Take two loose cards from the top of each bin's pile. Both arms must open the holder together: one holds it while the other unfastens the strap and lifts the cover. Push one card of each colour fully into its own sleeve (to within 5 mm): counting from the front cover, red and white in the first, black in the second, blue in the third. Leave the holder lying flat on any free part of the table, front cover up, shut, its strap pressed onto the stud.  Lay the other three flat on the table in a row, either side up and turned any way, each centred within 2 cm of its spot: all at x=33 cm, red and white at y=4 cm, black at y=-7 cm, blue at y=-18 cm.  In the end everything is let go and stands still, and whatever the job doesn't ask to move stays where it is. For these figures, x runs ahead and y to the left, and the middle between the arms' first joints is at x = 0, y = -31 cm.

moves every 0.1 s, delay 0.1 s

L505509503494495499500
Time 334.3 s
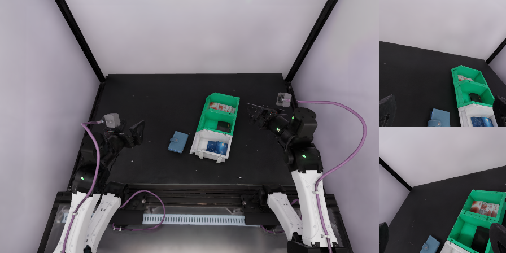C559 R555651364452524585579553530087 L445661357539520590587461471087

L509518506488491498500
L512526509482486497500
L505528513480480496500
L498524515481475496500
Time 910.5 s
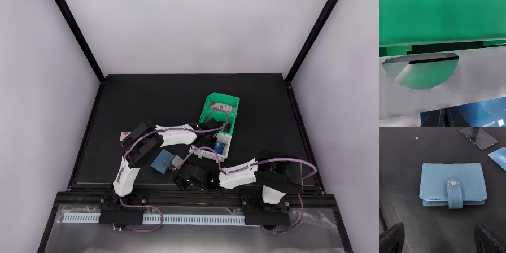C559 R479722331432560542553501585060 L520735367529593524591481463000

L506497496
L505497496
L503498497
hold
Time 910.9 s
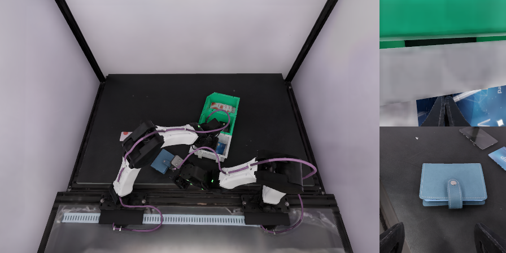C559 R479722331432560542553501585060 L522734366529593524591481464000

hold
hold
hold
L497498502
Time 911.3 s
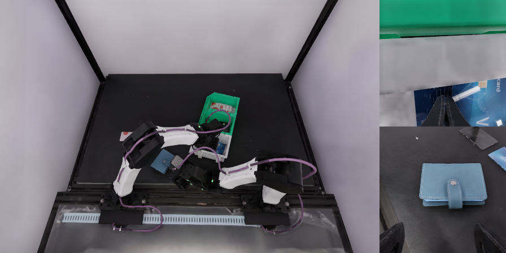C559 R479722331432560542553501585060 L522734365528593524592481465000

L495496503
L495491503
L496486502
L497481501
L498475502
L499469503
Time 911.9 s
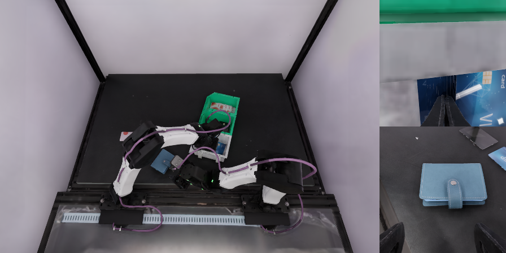C559 R479722331432560542553501585060 L521734365526594522592483465000

L498464504502500498500
L498455504503500497500
L498449504503500497500
L497445504503500496500
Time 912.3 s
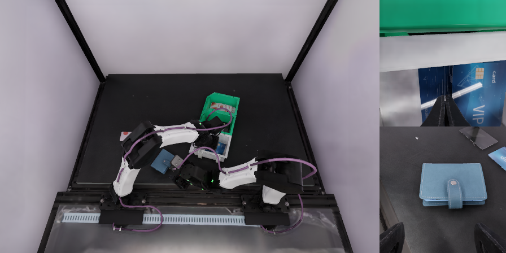C559 R479722331432560542553501585060 L521728365525594522592484465000

L496446504503500497500
L492449503502500498500
L488451502
L474455501501501500515
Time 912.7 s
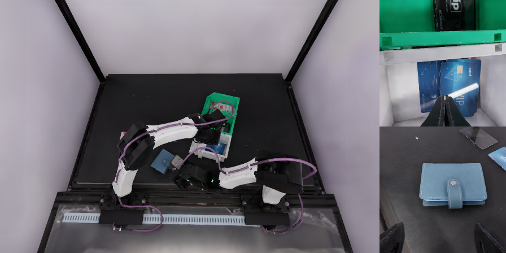C559 R479722331432560542553501585060 L522716365526594523592483465000

L461458501501502502515
L454461501500502502513
L450466500500503503516
L447474495499504505515
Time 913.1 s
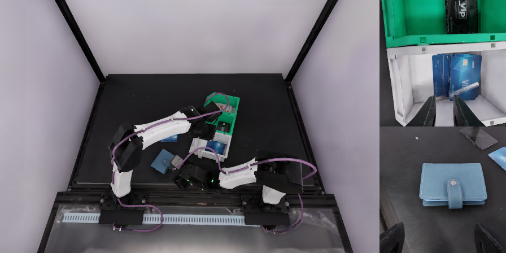C559 R479722331432560542553501585060 L513705367525594524593484466020

L446479492497506506510
L458486492497505505500
L458486492498505504513
L456487491498506504513
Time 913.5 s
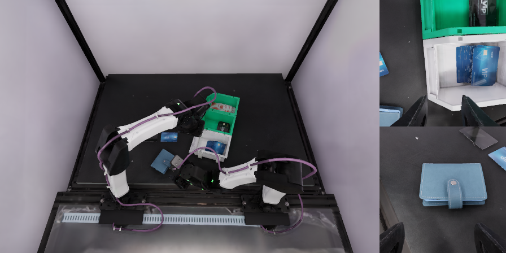C559 R479722331432560542553501585060 L501700367521595523593488465034

L449486490497506504508
L460486492498505503500
R501497500499500499500 L460487491498505502506
R503494500498500497500 L459491489498506503506
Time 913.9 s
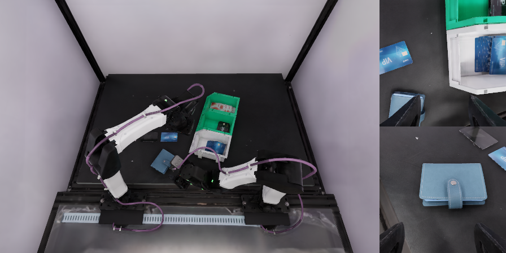C559 R479722331432560542553501585060 L490696367518596522593491464044

R505491499497500496500 L450493488497505504500
R502488500498500498500 L459493490498504502500
R501476500496500498506 L460492489498505502506
R501468500495500497506 L459494488498506502506
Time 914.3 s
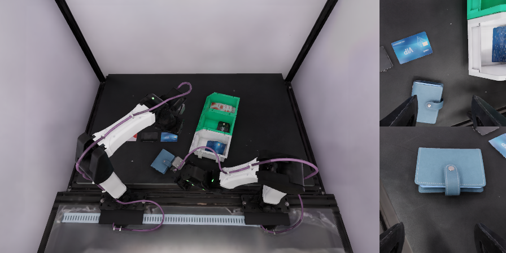C559 R482725330437566541553498585062 L478693366514597521593494463049

R504463499493500495500 L452495488497506503500
R504469499494500496500 L461496489497505502500
R509475499493501494500 L462495487498506502506
R514480499492501491500 L461496486497507502506
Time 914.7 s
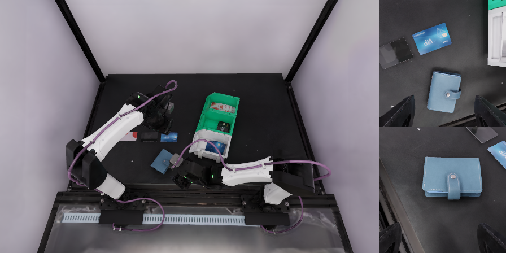C559 R482717329439570537552500586066 L466691366512597520593497462055

R515476499491501490500 L453497485497506502500
R510475500493501494500 L463497487497505502500
R507480500495501497500 L464497486497507502507
R507488499497501499500 L464498485497508502507
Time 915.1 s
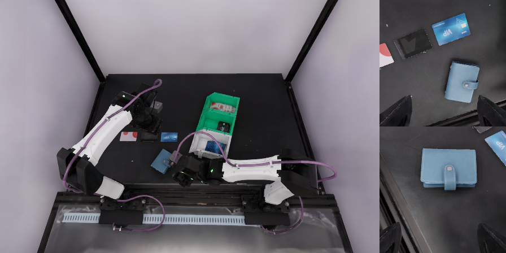C559 R484713329446577533552500585066 L454689365509598519592499461061

R505491500 L457498486497506502500
R501487501 L464497486497506501500
R499486502499501503500 L472497485497507501506
R498486502499501503500 L478499486497507500506
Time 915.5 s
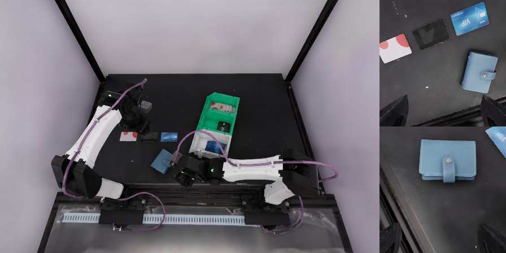C559 R486713328448580532552500585066 L442688364506598518592502461067

R497488502500501503500 L479499488497506500500
R497493501 L481498489498505499500
R499498500 L485498489499505499500
L489497490500505498500
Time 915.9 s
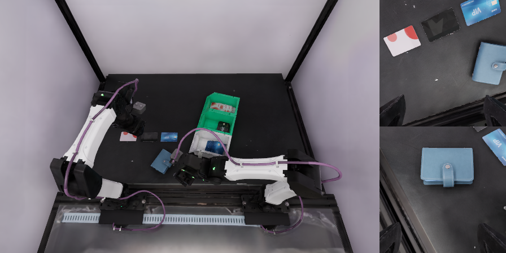C559 R486710329447578532553502585066 L436688363504599515591503459070

L491497490500505498500
L491497491500504498500
L492498491499504498500
L492498492499504498500
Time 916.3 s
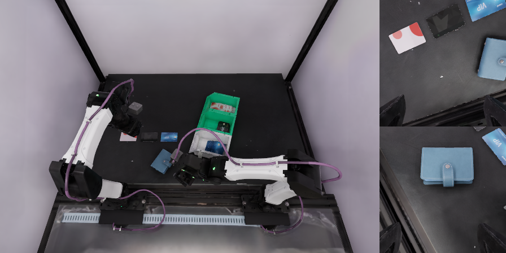C559 R486710329447578532553502585066 L433687363503599515591504458070

L495498492500503498500
L498498493500503497500
L500498493500503497500
L500498494500503497500
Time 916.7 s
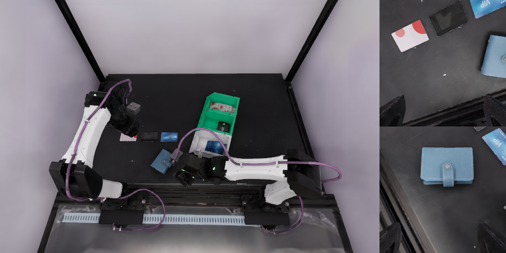C559 R486710329447578532553502585066 L431687363503599515590504457070

L500497494501502497500
L501498494501502497500
L501498494501502498500
L501500495
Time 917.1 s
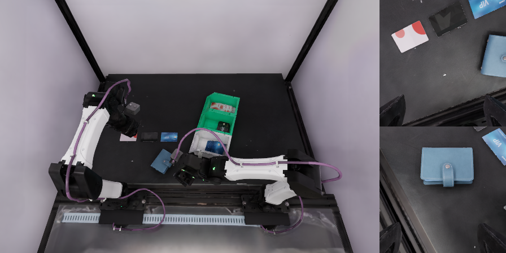C559 R486710329447578532553502585066 L431686362505599516590503456070

L501503496
L500505498
L500504499
L500502500
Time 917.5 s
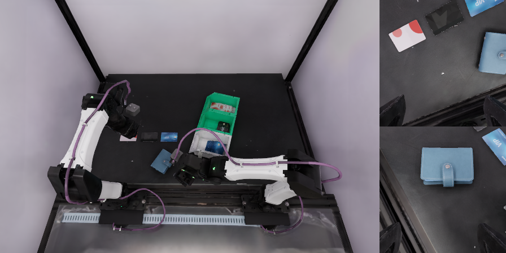C559 R486710329447578532553502585066 L431686360506599515589502454070

hold
hold
hold
hold
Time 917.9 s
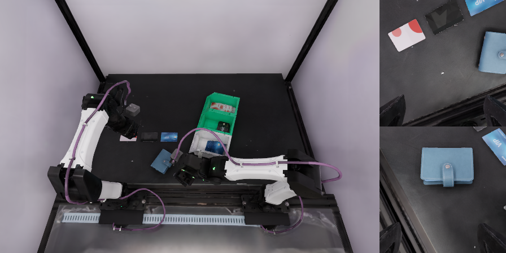C559 R486710329447578532553502585066 L431687360506599515589502454070

hold
hold
hold
hold
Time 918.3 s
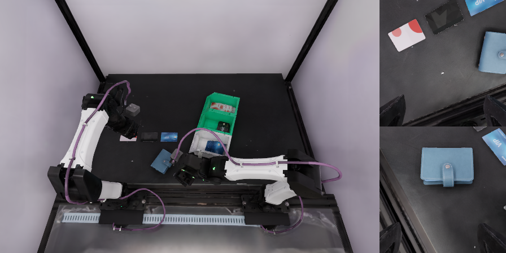C559 R486710329447578532553502585066 L431687360506599515589502454070

hold
hold
hold
hold
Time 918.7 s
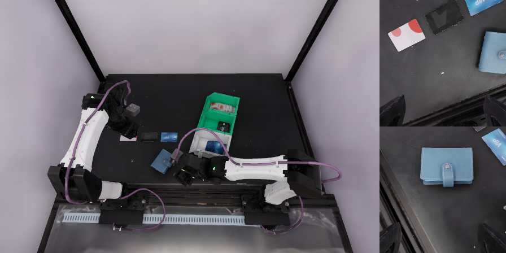C559 R486710329447578532553501585066 L431687360506599515589502454070

done
